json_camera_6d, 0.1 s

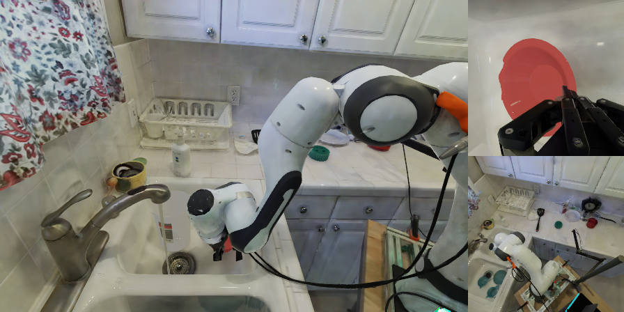R -43 328 812, 11 63 77, -1 77 -63, 3. Camera 569, 6 -85 -51
{"arm": {"position": [-0.043, 0.328, 0.812], "rotation": [0.994, -0.063, -0.092, -0.010, 0.773, -0.635], "gripper": 0.003}}

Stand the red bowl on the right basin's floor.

{"arm": {"position": [-0.042, 0.330, 0.822], "rotation": [0.994, -0.076, -0.073, 0.015, 0.786, -0.619], "gripper": 0.000}}
